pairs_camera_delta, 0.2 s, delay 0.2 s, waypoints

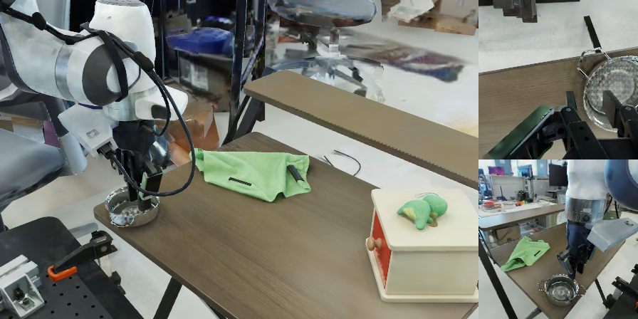R -174 68 1034, -1 87 50, -59 -41 70, 35. Camera 649, 0 -86 -51

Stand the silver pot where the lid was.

position x=+7 y=+29 z=+27 rotation rx=+0.7 ry=+0.1 rz=-0.7 grip=-1
